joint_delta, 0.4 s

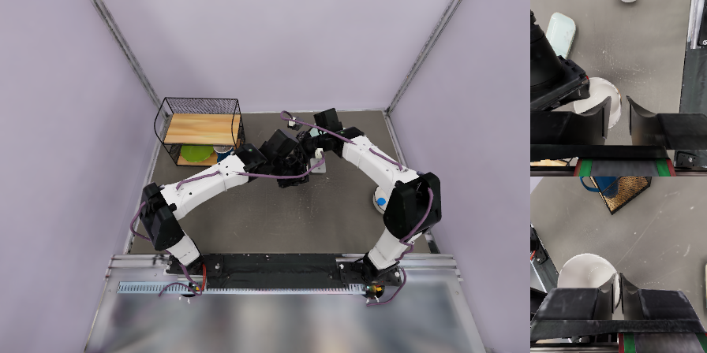R joints 26 102 85 -35 -32 -17, 359 -38 161, 22 71 -66, 84 -48 -24, 10. L joints -50 95 86 -40 17 35, 259 -44 197, 18 -67 -72, -98 -6 -19, 31. Camera -104 20 854, 49 6 -87, 5 -100 -3

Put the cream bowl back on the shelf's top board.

R500500501500500500490 L500510462547496496500
